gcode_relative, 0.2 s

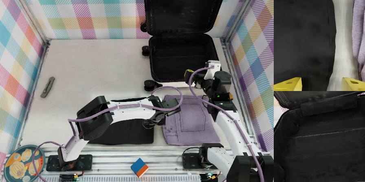R 351 -286 218, 92 13 -36, 7 -98 -19, 93. L 196 -81 38, 25 0 -97, -9 -100 -2, 37. Camera -158 -3 953, 49 0 -87, -1 -100 -1

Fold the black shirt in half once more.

T2 G91 G1 X0.0 Y0.0 Z-5.1 A0.0 B0.0 C0.0 S35.9
